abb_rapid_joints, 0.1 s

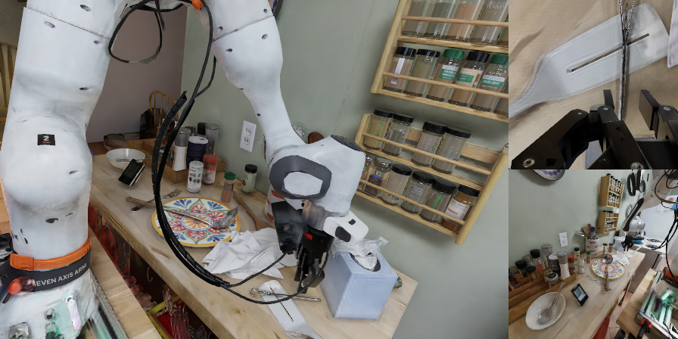R joints -9 11 -24 -138 11 148 -3, 410 -281 56, 0 1 -100, 66 76 1, 31. Camera -88 -514 523, 69 62 -38, 71 -68 18
MoveAbsJ [-9.4,11.4,-24.2,-137.7,11.5,148.1,-2.9], vmax, fine, tool0;
g_MoveTo 31.5;

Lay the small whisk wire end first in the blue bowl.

MoveAbsJ [-10.0,15.7,-23.1,-134.4,13.6,149.2,-4.5], vmax, fine, tool0;
g_MoveTo 31.8;
